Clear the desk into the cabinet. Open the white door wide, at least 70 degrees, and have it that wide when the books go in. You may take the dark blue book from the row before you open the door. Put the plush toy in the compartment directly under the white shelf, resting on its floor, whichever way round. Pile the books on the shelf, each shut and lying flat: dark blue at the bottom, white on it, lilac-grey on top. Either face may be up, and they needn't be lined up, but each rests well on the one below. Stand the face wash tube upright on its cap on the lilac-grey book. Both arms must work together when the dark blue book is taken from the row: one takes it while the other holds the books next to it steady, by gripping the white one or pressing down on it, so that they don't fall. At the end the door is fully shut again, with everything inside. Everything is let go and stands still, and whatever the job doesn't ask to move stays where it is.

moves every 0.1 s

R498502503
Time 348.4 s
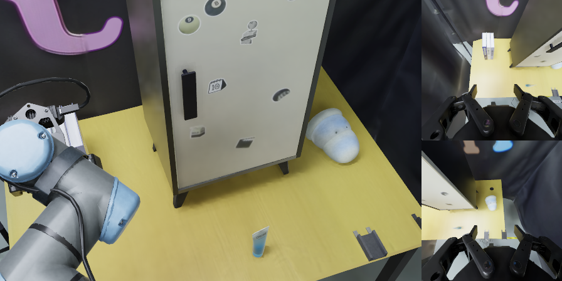C550 R628683446484587546595502531087 L432685380488588547595497531088

R491509513499499499500
R482520527
R473533541498497498500
R468546550498496498500
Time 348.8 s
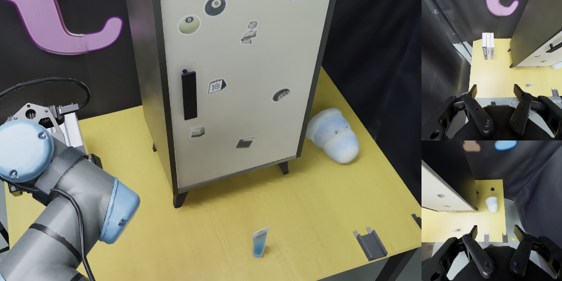C550 R622691456484588544594501533087 L432685380488588547595497531088

R465559557497495498500
R465573561497495498500
R468586561497495497500
R474597557496494497500
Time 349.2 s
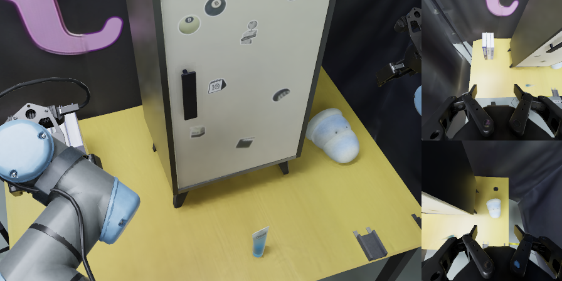C550 R610718478484590540592499539087 L432685380488588547595497531088

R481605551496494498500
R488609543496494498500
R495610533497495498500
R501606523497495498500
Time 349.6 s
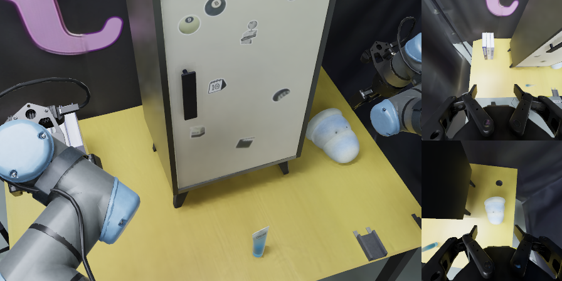C550 R607757493484593534589499545087 L432685380488588547595497531088

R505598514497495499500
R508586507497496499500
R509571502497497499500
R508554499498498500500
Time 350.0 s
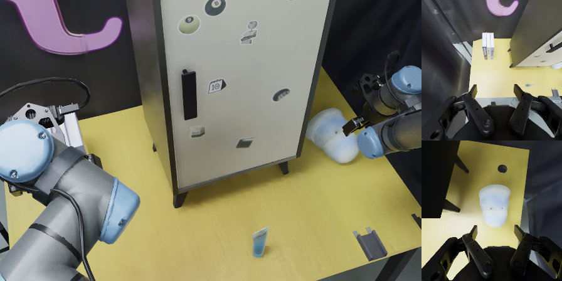C550 R610787496483594530587500550087 L432685380488588547595497531088

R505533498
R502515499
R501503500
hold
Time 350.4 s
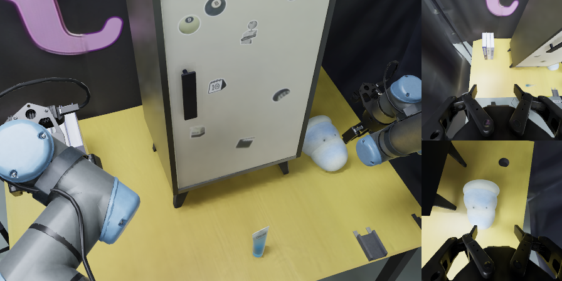C550 R611793495483594529586500550087 L432685380488588547595497531088

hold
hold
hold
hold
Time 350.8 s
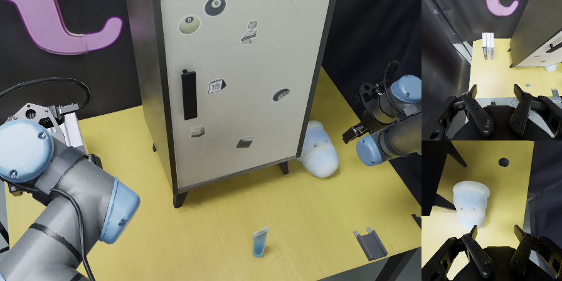C550 R611793495483594529586500550087 L432685380488588547595497531088

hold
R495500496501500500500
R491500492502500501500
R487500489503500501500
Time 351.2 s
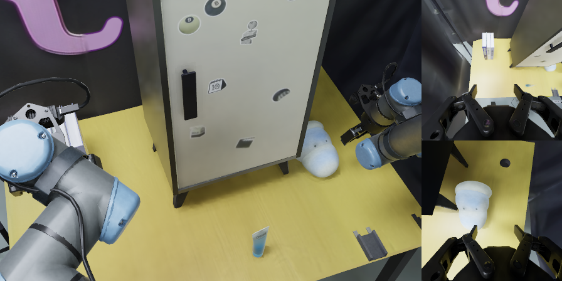C550 R609793493482593531586500550087 L432685380488588547595497531088

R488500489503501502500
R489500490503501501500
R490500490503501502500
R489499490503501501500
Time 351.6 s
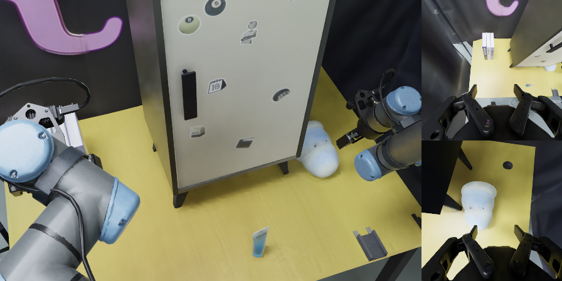C550 R605793490480592534587500549087 L432685380488588547595497531088

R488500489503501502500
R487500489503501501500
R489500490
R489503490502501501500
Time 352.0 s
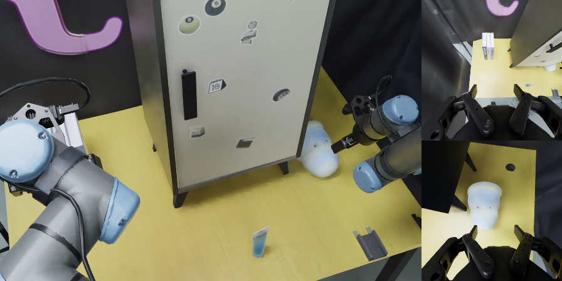C550 R600793486480590538587500549087 L432685380488588547595497531088

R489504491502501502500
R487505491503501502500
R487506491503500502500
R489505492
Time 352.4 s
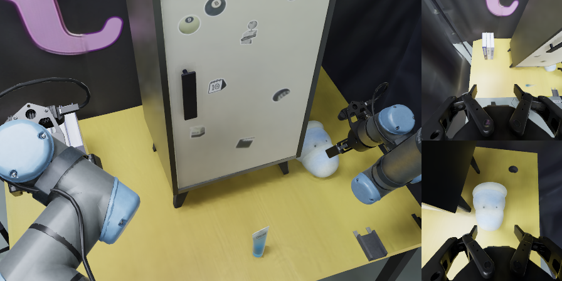C550 R596794483477588541588500548087 L432685380488588547595497531088

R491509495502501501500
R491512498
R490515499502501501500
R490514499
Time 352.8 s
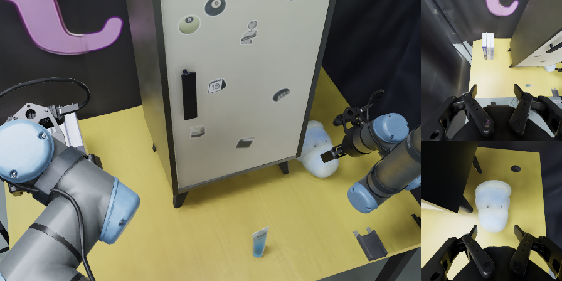C550 R592798482477587543588500547087 L432685380488588547595497531088

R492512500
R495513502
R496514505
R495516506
